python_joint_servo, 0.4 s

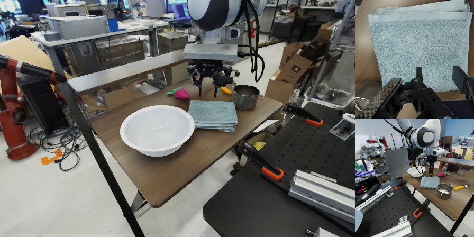R joints 18 31 -14 -121 14 151 48, 565 33 88, -2 0 -100, 81 59 -2, 46. Camera 205 456 380, 64 -50 -58, -64 -77 -3
arm.servo_j([0.319, 0.545, -0.246, -2.118, 0.244, 2.635, 0.832])
arm.gripper.move(0.046)

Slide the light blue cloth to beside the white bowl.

arm.servo_j([0.316, 0.483, -0.240, -2.220, 0.244, 2.702, 0.793])
